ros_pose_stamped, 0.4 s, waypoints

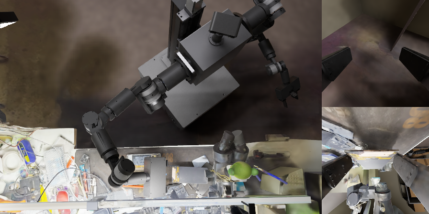R 444 -513 61, 45 60 -66, -79 61 2, 72. L 578 396 -436, 76 -1 -65, -2 -100 -1, 86. Base. Head -52 25. Camera 329 -507 1181, -15 11 -98, 60 80 0
right_pose: {position: {x: 0.4444, y: -0.5128, z: 0.0610}, orientation: {x: -0.401, y: 0.818, z: 0.190, w: 0.368}}
right_gripper: {position: 0.0722}
left_pose: {position: {x: 0.5780, y: 0.3963, z: -0.4364}, orientation: {x: 0.908, y: -0.009, z: 0.420, w: 0.001}}
left_gripper: {position: 0.0860}
base: {forward: 0.0000, left: 0.0000, turn_left: 0.000}
head: {pan: -0.907, tilt: 0.435}

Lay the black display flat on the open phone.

right_pose: {position: {x: 0.3334, y: -0.5953, z: 0.0550}, orientation: {x: -0.409, y: 0.817, z: 0.187, w: 0.361}}
right_gripper: {position: 0.0581}
left_pose: {position: {x: 0.5780, y: 0.3963, z: -0.4364}, orientation: {x: 0.907, y: -0.009, z: 0.420, w: 0.000}}
